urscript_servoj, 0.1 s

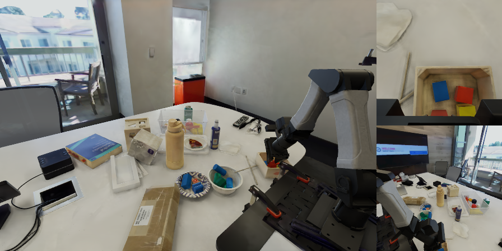R joints -41 126 51 20 -1 -2, 303 -259 66, 44 -36 -82, -63 -78 0, 36. Camera 45 528 621, 66 -59 -46, -66 -75 3
servoj([-0.7118, 2.2054, 0.8873, 0.3536, -0.0154, -0.0319])
rq_move(130)

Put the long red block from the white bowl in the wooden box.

servoj([-0.7152, 2.1639, 0.8885, 0.3443, -0.0167, -0.0348])
rq_move(114)
